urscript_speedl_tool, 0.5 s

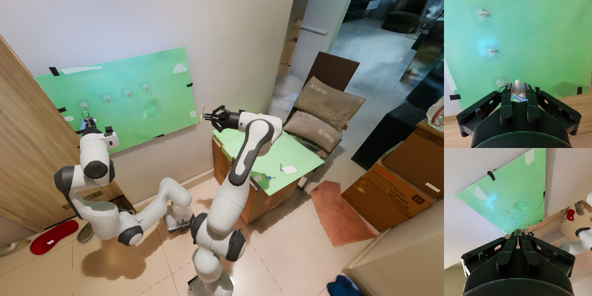R -66 505 680, -95 6 32, -10 89 -45, 3. L -598 519 654, -50 5 86, -11 99 -12, 30. Camera 1512, 0 72 69, 100 0 0

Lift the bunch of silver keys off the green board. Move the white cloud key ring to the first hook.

speedl(in_tool([-0.001, 0.001, 0.000, 0.00, 0.00, 0.00]), a=5) # right
rq_move(255) # right
speedl(in_tool([-0.001, -0.001, 0.000, 0.00, -0.01, 0.00]), a=5) # left
rq_move(255) # left
